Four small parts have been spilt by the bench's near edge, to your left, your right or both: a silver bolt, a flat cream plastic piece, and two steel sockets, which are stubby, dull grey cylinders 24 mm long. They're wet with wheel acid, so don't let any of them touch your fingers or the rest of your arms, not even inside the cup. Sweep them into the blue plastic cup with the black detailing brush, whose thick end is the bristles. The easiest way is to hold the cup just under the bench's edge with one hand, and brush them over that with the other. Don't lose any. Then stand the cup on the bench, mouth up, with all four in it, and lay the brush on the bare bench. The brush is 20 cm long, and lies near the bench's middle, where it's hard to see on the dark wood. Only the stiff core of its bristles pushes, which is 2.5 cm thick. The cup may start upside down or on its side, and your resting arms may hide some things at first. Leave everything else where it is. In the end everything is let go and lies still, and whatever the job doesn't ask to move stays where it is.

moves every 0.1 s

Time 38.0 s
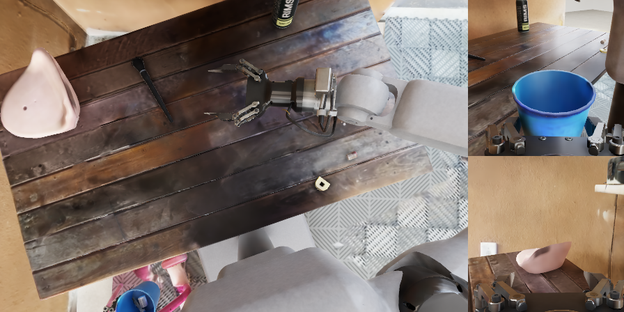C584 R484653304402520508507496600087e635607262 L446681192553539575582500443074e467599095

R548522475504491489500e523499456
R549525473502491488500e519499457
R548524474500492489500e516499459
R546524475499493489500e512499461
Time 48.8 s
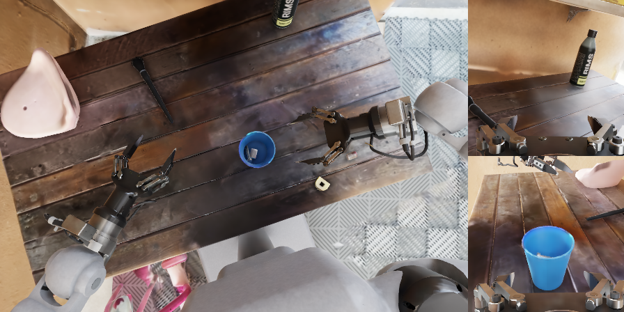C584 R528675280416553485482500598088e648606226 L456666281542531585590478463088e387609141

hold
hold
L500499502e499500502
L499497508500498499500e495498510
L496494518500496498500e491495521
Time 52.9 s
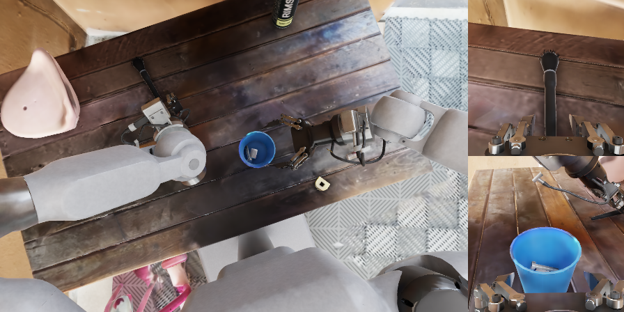C584 R512686279416553486483500599088e644607244 L444697317465571561586500550043e406588243

R490506495 L500504499
R492505496
R493504496
R494503497
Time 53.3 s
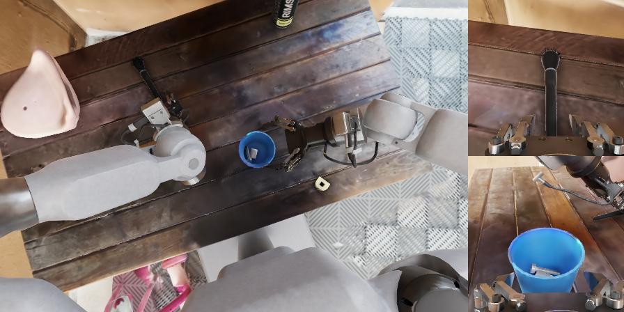C584 R509687278416553486483500598088e643607247 L444697317465571561586500551043e405589243

R495503496
R495503497 Le496506498
R495503496 Le495506497
R495503497
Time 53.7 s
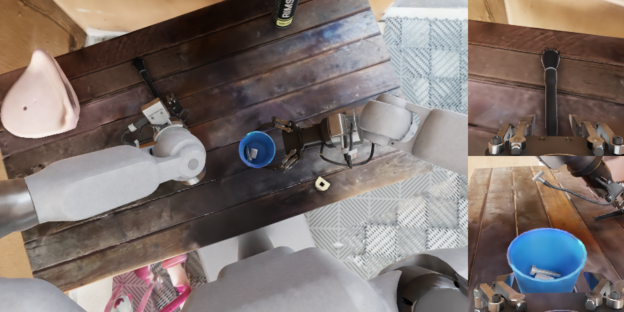C584 R508688278416553486483500598088e642607249 L445698317465571561586500551043e404591242

R496502497
R498501497
R499501498
R499501498
R499501498
R499501498
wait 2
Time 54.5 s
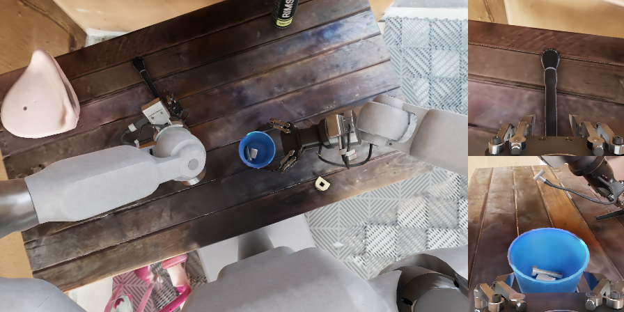C584 R507689277416553485482500598088e642608250 L445698317465571561586500550043e404591242

L500503500
L500505500
L500505501
L499505501
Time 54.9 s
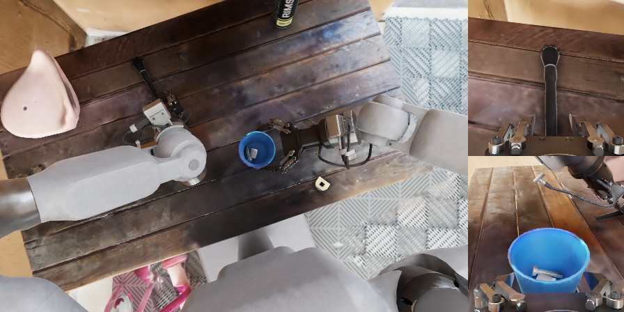C584 R507689277416553485482500598088e642608250 L445699317465571561586500550043e404592243

L499505501
L499507500
L500500500
L500500500500500500500
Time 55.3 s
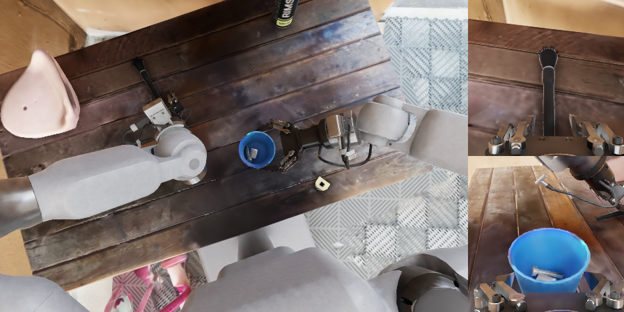C584 R507689277416553485482500598088e642608250 L445699318465571562586499550043e404592243

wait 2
L500499500
L500498500
R500500500500500500460 L500498500500500500460
R500500500500500500460 L500499500500500500460
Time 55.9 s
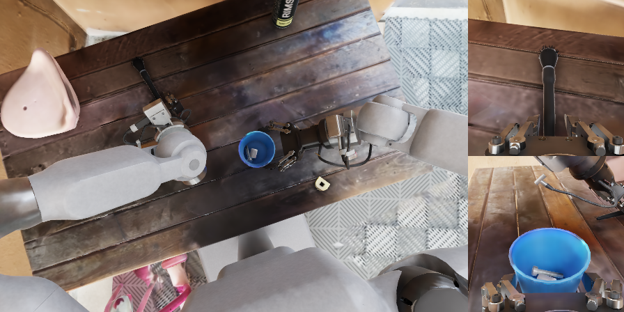C584 R507689277416553485482500598076e642608250 L445699317465571562587499550023e404592243

R500500500500500500460 L500499501500500500470
R500500500500500500460 L500499501500500500486
R500500500500500500460 L500499501500500500486
R500500500500500500460 L500499501500500500486
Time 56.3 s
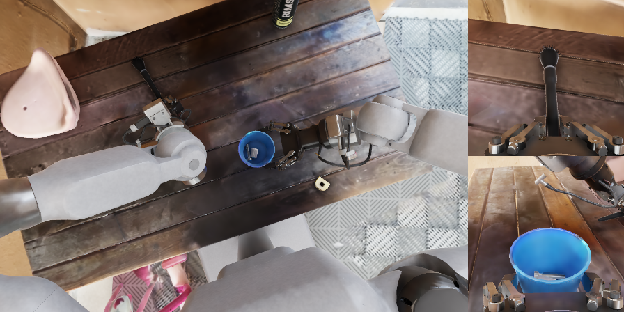C584 R507689277416553485482500598074e642608250 L445699317465571561587499550015e404592243

R500495500 L500494501
R500490500 L500489501
R500480502 L500481500
R500474502 L500476500
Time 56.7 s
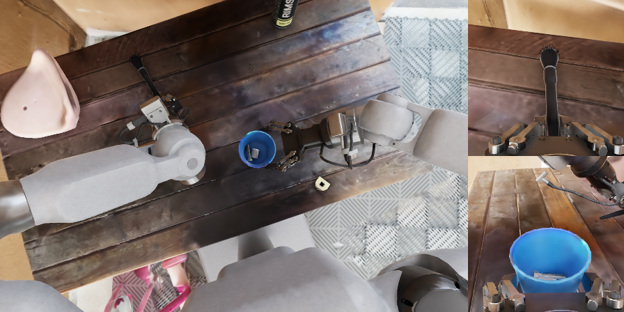C584 R507684276417553484482501598074e643607248 L445694317465571561586499550015e403589241

R499470502 L500471501
R499469501 L500469501
R499473502 L501473500
R500478502 L501478501
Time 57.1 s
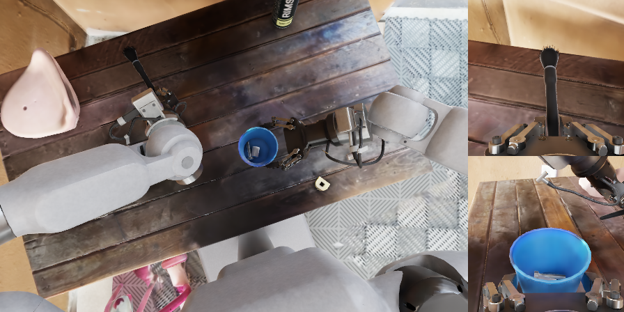C584 R507674277417553484482501598074e644607243 L445683317465571561587499550015e402583237

R500488501 L500489500
R500495501 L500496500
R500498501
R500498502
R500498502
R500498502
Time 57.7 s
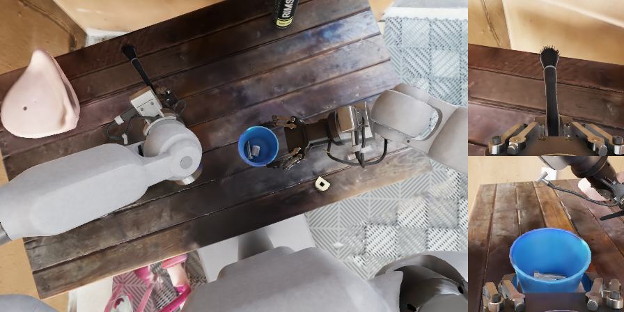C584 R507672277417553485482500598074e645607242 L445681318465571562587499550015e402582236

hold
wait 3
R503500501e501500497
R510501502500502501490e503500488
R519503505499505501490e506500476
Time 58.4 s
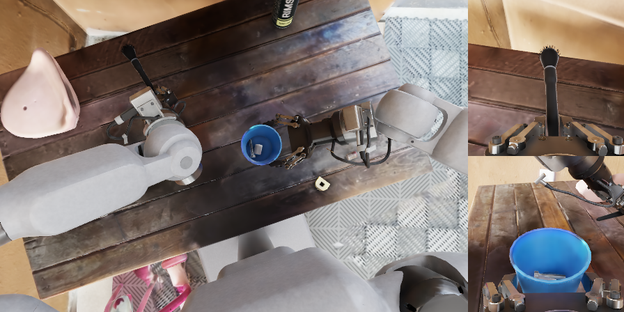C584 R509671278416552486484500599074e646607237 L445681317465571562587499550015e402582236

R529505506498507501490e507500465
R538505506499508502490e506499455
R546506504499509502490e505498446
R552509499499510502490e501496439
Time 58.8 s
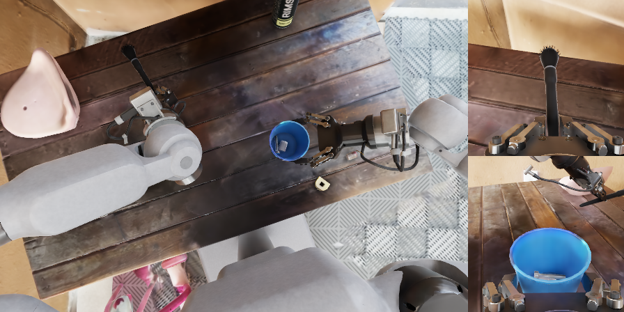C584 R526673280413549496495501600074e648606218 L445681317465571562587499550015e402582236

R557510494499512502490e495495432
R560511487498513501490e489494428
R560510480499512500490e482492427
R559510473500512500490e475491428
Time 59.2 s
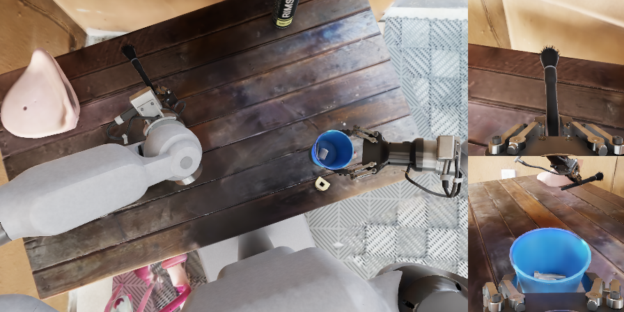C584 R550676274413548510512501599074e644604188 L445681317465571562587499550015e402582236

R557511467500513499490e468490430
R552511461499512499490e462489434
R545510457499511498490e458489441
R540510456499511497490e455489447
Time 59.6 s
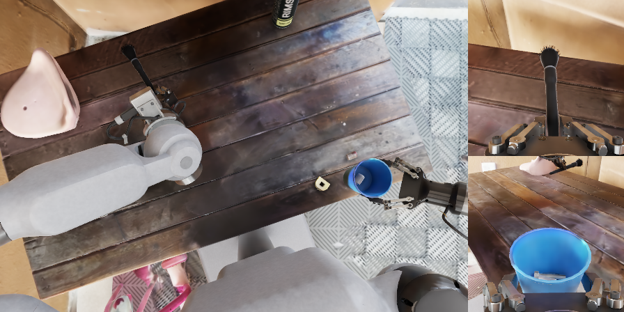C584 R571680259417549524528501596074e629600161 L445681317465571562587499550015e402582236

R532508455499510498490e454489455
R525507457499509498490e456491463
R519506462499507497490e460492470
R514504468499506498490e467493478
